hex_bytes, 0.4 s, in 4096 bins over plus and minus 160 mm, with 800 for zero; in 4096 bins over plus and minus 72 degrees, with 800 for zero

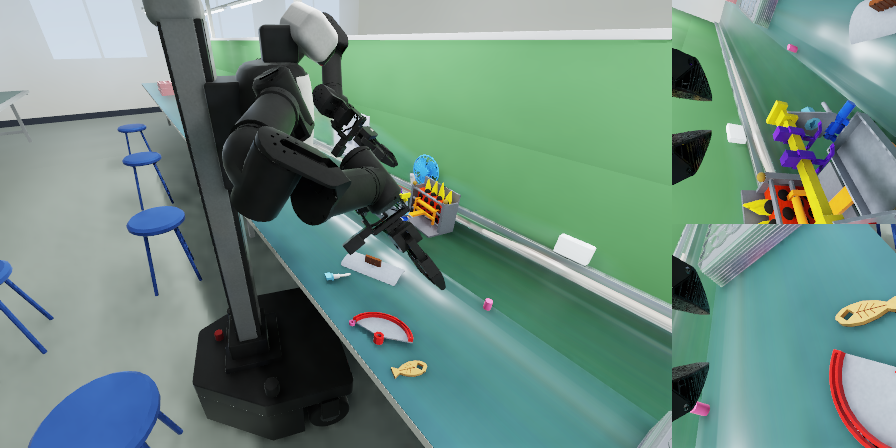R 239 492 550, 59 72 -36, -1 46 89, 42. L 199 370 1024, 69 55 -47, 45 18 88, 25. Camera 647, 0 51 86, 100 0 0

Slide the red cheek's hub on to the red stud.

7E58F17767DE7B380389D800800800800800800BC8
